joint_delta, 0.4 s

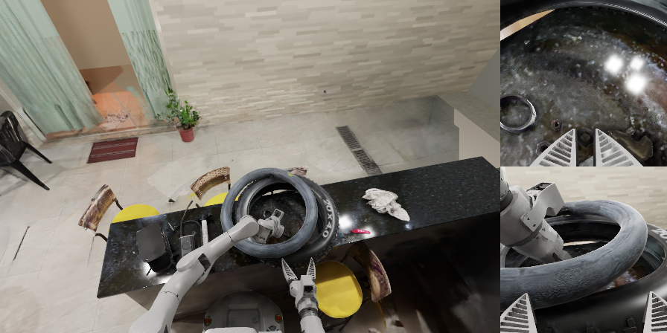R joints -143 5 9 -166 5 -23 7, 359 -264 156, 94 -1 -35, -1 -100 0, 119. L joints 15 -2 61 -72 -86 57 51, 592 -216 48, 49 -32 -81, -56 -83 0, 16. Camera -57 -53 1269, 67 -1 -75, -2 -100 -1

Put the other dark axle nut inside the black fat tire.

L491486525545534474450484
